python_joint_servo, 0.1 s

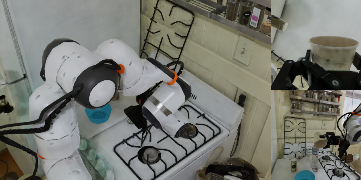R joints -18 1 9 -148 93 94 -85, 463 190 276, 24 97 -3, -43 13 89, 81. Camera -265 -505 1084, 57 51 -65, 67 -75 0
arm.servo_j([-0.317, 0.015, 0.153, -2.575, 1.621, 1.637, -1.491])
arm.gripper.move(0.081)

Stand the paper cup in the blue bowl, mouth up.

arm.servo_j([-0.297, -0.084, 0.169, -2.686, 1.677, 1.678, -1.241])
arm.gripper.move(0.080)
